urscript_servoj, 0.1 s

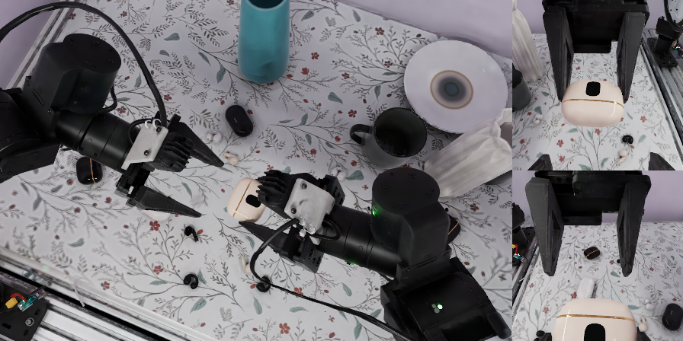R joints 43 101 79 -8 -42 -20, 281 19 247, 2 93 -37, 100 -2 0, 54. L joints -28 89 69 -22 55 34, 276 93 250, -2 -92 -38, -100 1 2, 65. Camera 185 -14 757, 25 10 -96, 37 -93 0
servoj([0.7456, 1.7549, 1.3723, -0.1333, -0.7400, -0.3493]) # right
rq_move(108) # right
servoj([-0.4882, 1.5465, 1.2106, -0.3923, 0.9663, 0.5999]) # left
rq_move(76) # left

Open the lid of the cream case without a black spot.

servoj([0.7503, 1.7557, 1.3784, -0.1338, -0.7389, -0.3470]) # right
rq_move(120) # right
servoj([-0.5185, 1.5622, 1.2442, -0.3594, 0.9394, 0.5552]) # left
